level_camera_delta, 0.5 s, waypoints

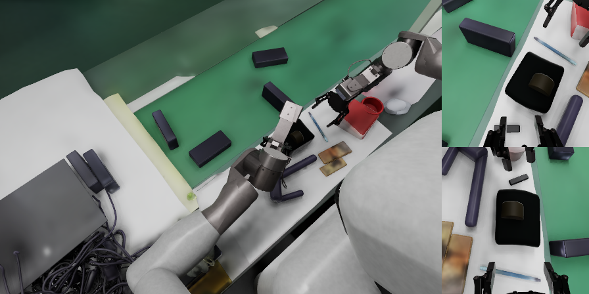R 331 739 504, -51 84 -17, -55 -17 82, 69. L 178 745 404, 32 71 63, 89 0 -46, 40. Camera 841, 0 89 46, 100 0 0

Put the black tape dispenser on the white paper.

R502492502501500502501 L498492498500500500530
